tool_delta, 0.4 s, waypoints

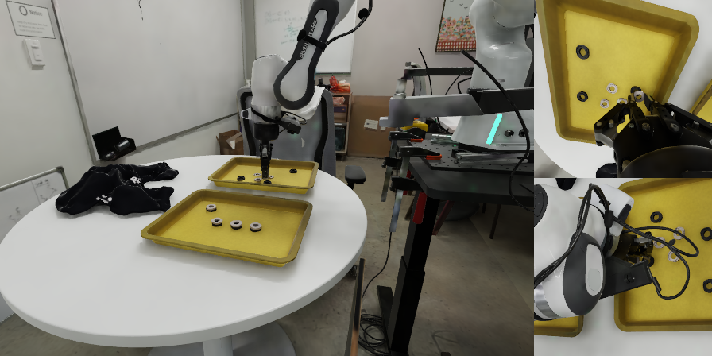R -8 303 832, -2 100 0, -5 0 -100, 23. Camera 342, 0 36 93, 100 1 0

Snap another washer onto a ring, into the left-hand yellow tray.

R503497504501502501477
